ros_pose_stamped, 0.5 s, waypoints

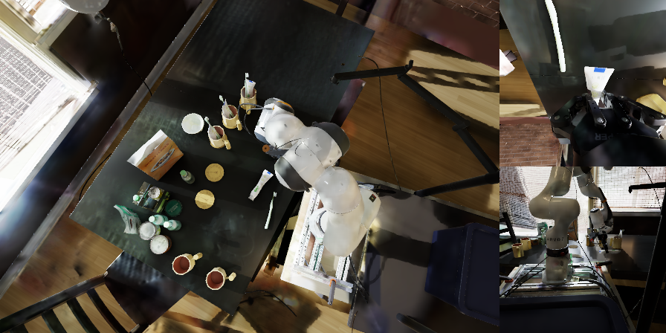R 299 -356 71, 3 -34 -94, 100 -8 5, 27. Camera 321 139 1337, 8 -23 -97, -95 -32 0
pose: {position: {x: 0.2987, y: -0.3564, z: 0.0713}, orientation: {x: 0.726, y: 0.666, z: -0.107, w: 0.136}}
gripper: {position: 0.0268}

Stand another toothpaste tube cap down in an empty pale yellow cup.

pose: {position: {x: 0.3671, y: -0.1571, z: 0.1411}, orientation: {x: 0.728, y: 0.639, z: 0.138, w: 0.207}}
gripper: {position: 0.0004}
